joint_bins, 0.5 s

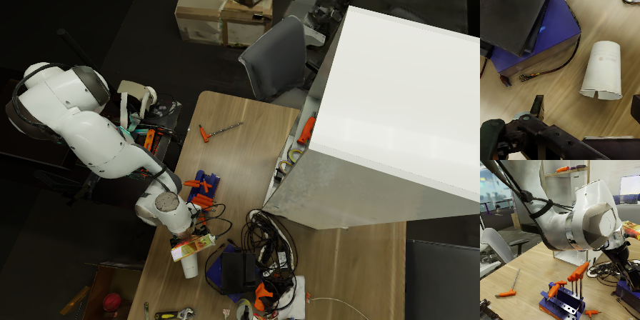R joints -12 22 -22 -132 -25 172 -135, 514 -337 226, 22 -35 -91, -78 -62 5, 82. Camera 681 -255 1271, -8 29 -95, 96 27 0

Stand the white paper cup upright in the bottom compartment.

105 151 140 138 127 136 136 255
